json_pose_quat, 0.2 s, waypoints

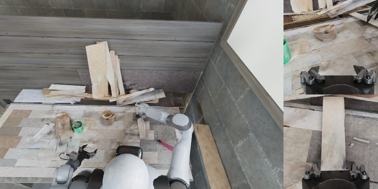R 633 -9 22, 30 6 -95, 22 -98 0, 67. L 298 341 93, 79 -20 -59, -26 -96 -2, 90. Camera -107 -40 1199, 67 3 -74, 8 -100 3
{"right": {"position": [0.633, -0.009, 0.022], "rotation": [0.015, -0.982, -0.110, -0.153], "gripper": 0.067}, "left": {"position": [0.298, 0.341, 0.093], "rotation": [0.049, 0.882, -0.123, 0.452], "gripper": 0.090}}

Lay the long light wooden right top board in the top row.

{"right": {"position": [0.634, -0.009, 0.033], "rotation": [0.017, -0.982, -0.108, -0.156], "gripper": 0.053}}
